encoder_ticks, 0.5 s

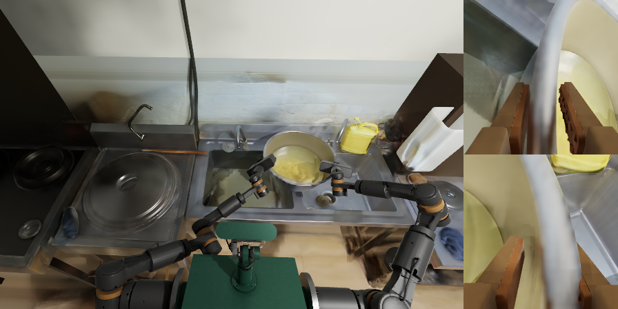R joints 35 54 130 91 37 -52 -71, 661 -491 389, 68 -34 -65, -37 -93 9, 19. L joints -159 -137 124 -41 37 56 -92, 687 -127 389, 80 -29 -53, 16 -75 64, 17. Camera -107 23 1381, 64 3 -77, 4 -100 -1
2451,2661,3532,3078,2469,1457,1241,19,242,492,3462,1581,2470,2685,998,17

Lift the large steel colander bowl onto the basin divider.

2448,2659,3534,3076,2473,1461,1234,37,243,492,3468,1585,2474,2682,982,36
